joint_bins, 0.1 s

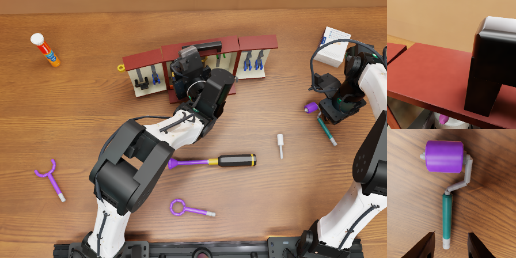R joints -15 116 85 -63 3 -42, 347 -354 63, -7 -4 -100, 46 -89 0, 31. L joints -37 121 71 22 -60 -27, 487 63 141, 87 42 -25, 43 -90 1, 28. Camera 31 36 919, 32 -1 -95, -3 -100 0

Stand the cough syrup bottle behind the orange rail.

128 128 128 128 128 128 85 128 129 126 128 129 127 0
